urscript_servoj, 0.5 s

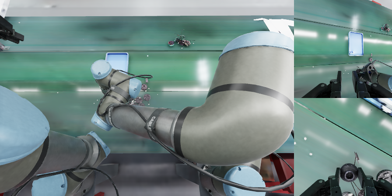R joints -26 -120 -101 -50 92 34, 380 173 17, 0 0 -100, 50 -87 0, 41. L joints -43 -88 -87 -103 65 46, 480 470 381, 24 -39 -89, 0 -91 41, 26. Camera 76 1 759, 40 0 -91, 0 -100 0
servoj([-0.4495, -2.0982, -1.7566, -0.8676, 1.6005, 0.5936]) # right
rq_move(135) # right
servoj([-0.7519, -1.5321, -1.5210, -1.8060, 1.1380, 0.7972]) # left
rq_move(179) # left

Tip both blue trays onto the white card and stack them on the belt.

servoj([-0.4492, -2.0474, -1.7385, -0.9370, 1.6005, 0.5939]) # right
rq_move(86) # right
rq_move(180) # left
